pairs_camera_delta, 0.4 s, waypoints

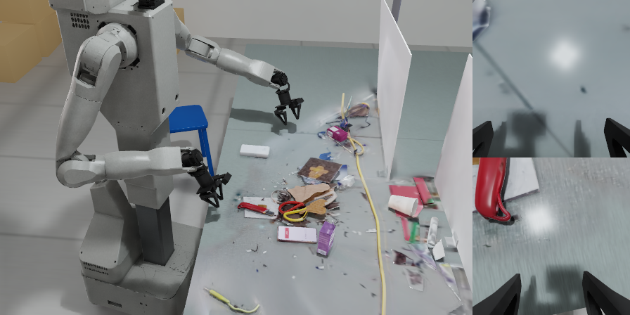R -70 174 1938, 48 80 37, -30 54 -79, 50. L 277 -188 2452, 31 93 21, -74 37 -56, 89. Base. Head 0 38. Camera 1310, 0 -83 -56

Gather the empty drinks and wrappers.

R: position x=+0 y=+0 z=+0 rotation rx=+0.1 ry=-0.1 rz=+0.0 grip=-1 | L: position x=+0 y=+0 z=+0 rotation rx=-0.1 ry=+0.0 rz=+0.1 | base forward=+16 left=+12 turn_left=-0.7
